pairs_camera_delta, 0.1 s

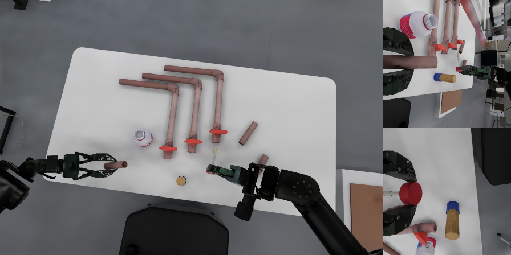R 77 164 885, -61 0 79, -73 -39 -56, 42. L -279 138 840, 91 5 42, 4 98 -21, 25. Camera 964, 0 -21 -98

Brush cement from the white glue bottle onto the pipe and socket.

R: position x=-14 y=-12 z=-36 rotation rx=-4.0 ry=-4.3 rz=+6.5 grip=-42 | L: position x=+0 y=+0 z=+0 grip=-25
